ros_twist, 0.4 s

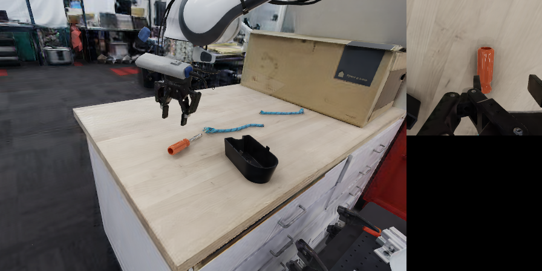R 618 258 115, 1 7 -100, 91 41 4, 63. Camera 103 563 385, 68 -56 -47, -59 -80 8

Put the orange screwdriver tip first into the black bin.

twist: {linear: {x: 0.000, y: -0.001, z: 0.000}, angular: {x: 0.00, y: 0.02, z: -0.01}}
gripper: {position: 0.062}
